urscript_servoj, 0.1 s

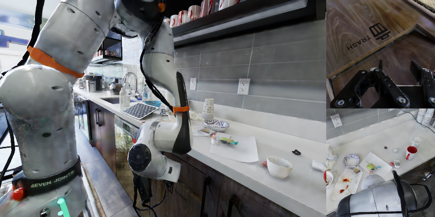R joints -1 30 -14 -154 136 124 -130, 401 -18 -143, 66 36 -66, 10 83 55, 55. Camera 17 -424 289, 63 75 -21, 77 -64 3
servoj([-0.0171, 0.5172, -0.2377, -2.6921, 2.3718, 2.1695, -2.2649])
rq_move(94)

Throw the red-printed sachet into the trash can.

servoj([0.0820, 0.2292, -0.1566, -2.7710, 2.1592, 2.5368, -1.8270])
rq_move(93)
